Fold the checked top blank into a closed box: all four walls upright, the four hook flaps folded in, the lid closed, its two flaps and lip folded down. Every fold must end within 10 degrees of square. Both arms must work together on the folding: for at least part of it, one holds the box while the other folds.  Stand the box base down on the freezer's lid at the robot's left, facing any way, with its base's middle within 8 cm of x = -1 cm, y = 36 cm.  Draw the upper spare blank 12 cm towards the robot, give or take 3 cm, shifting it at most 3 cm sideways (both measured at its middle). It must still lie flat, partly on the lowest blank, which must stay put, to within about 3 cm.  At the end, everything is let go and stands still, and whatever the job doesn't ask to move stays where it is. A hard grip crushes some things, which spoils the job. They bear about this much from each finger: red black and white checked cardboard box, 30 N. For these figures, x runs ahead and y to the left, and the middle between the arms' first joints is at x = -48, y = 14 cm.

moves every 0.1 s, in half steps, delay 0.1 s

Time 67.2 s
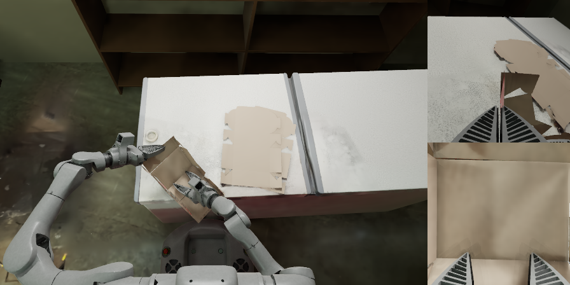C566 R470822346439558554566500575070e561769226 L455786371572555543568458440003e377704259

R518482485 L515492482e497504482
R535462469 L506502488e500522486
R545462459 L506518484
R545466455 L506514486
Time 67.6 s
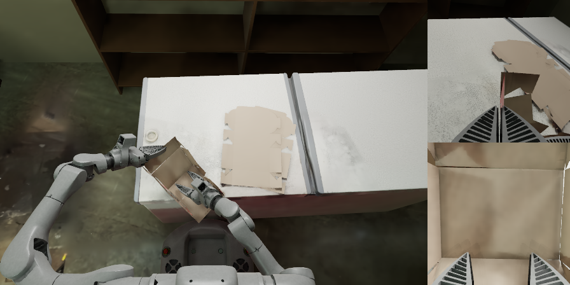C566 R474816343439557555567499575070e564769223 L456784370571556543569460439003e377704257

R543464455 L504504494
R541466455 L502502496e502528490
R545466457498498500500 L502502496e502534490
R549464459498496502500 L508510490
